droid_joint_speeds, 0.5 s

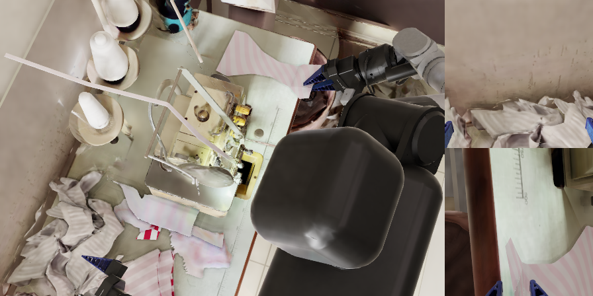R joints 37 -41 -20 -73 50 -59 -96, 139 -470 35, 68 40 -61, 67 -1 74, 23. L joints 12 11 1 -134 18 39 94, 439 220 234, 96 -15 -24, -15 -99 1, 103. Camera 140 131 1275, 11 -27 -96, -92 -39 0

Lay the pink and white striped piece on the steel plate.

[0.01, 0.00, 0.00, -0.02, 0.00, 0.01, 0.00, 1.00, 0.00, 0.00, 0.00, 0.00, 0.00, 0.00, 0.00, 0.00]
